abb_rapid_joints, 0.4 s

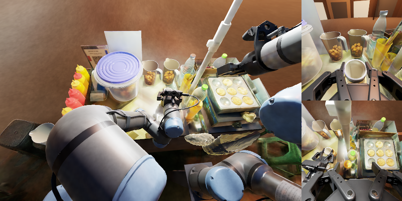R joints -72 -55 -113 -77 81 15, 377 -361 400, 45 -2 -89, 0 -100 2, 88. L joints -135 -123 -117 31 123 -17, 480 -172 157, 90 -14 -41, -16 -99 -2, 56. Camera 73 -6 752, 50 -8 -86, -9 -100 3
T_ROB_R: MoveAbsJ [-71.8,-54.8,-113.0,-76.6,81.0,15.1], vmax, fine, tool0;
T_ROB_R: g_MoveTo 87.6;
T_ROB_L: MoveAbsJ [-135.3,-123.5,-116.6,30.5,123.2,-16.8], vmax, fine, tool0;
T_ROB_L: g_MoveTo 56.4;

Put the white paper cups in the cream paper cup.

T_ROB_L: MoveAbsJ [-135.6,-125.9,-116.6,33.4,123.8,-16.2], vmax, fine, tool0;
T_ROB_L: g_MoveTo 55.6;
